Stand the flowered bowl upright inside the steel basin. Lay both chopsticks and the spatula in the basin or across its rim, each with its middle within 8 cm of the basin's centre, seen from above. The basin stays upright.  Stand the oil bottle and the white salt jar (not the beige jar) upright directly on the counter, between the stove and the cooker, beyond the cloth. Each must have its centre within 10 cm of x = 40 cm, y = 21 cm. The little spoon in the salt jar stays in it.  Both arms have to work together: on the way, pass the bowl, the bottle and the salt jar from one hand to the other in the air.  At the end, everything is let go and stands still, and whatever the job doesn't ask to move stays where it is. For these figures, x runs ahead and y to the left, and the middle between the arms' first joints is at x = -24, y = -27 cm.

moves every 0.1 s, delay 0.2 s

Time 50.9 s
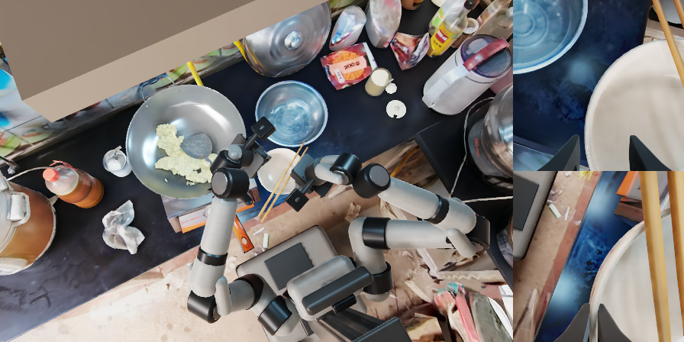C575 R522746308467594491425480563004e618721275 L501736326556577530564483425027e468726235

R513518554498503502497 L475446483514480501500
R513519558499503502497 L476446482515479500500
R513521560499503502497 L470456480514481500500
R512523560499503502497 L463466477512483499500e494501474
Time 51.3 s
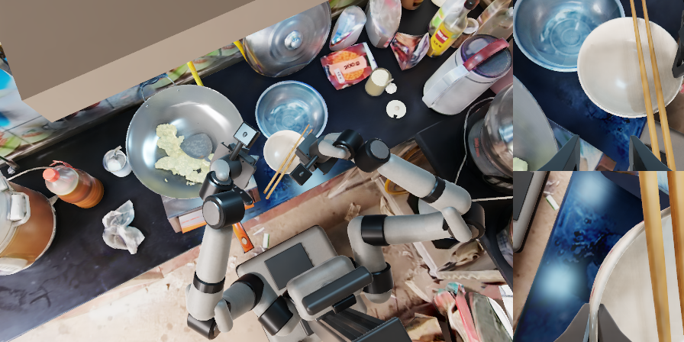C575 R526753325466593489427481566004e618725283 L491717320545571554580494441027e468724227

R508528558499503501497 L452480475510485498500e487508470
R506532556499503500497 L445489472509486498500
R503538551 L442497471508487496500
R501540547 L438500472507486496500
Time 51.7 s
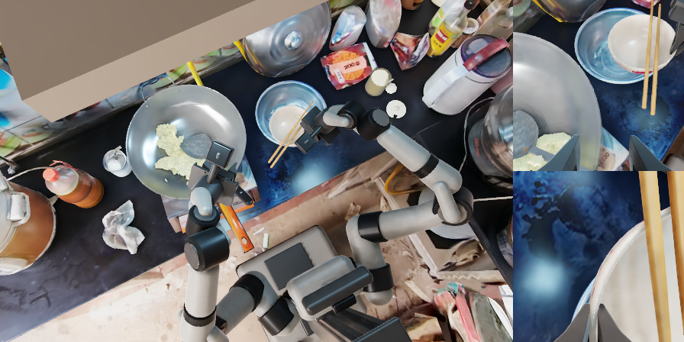C575 R530762348463592488430480568004e615730293 L477704310532560573591502459027e465725217

R499542536 L449501477506489497500
R498541528 L458502482505491498500
R498538516 L475501489503495499500e496506486
R499536509 L486501494501497499500e500500489
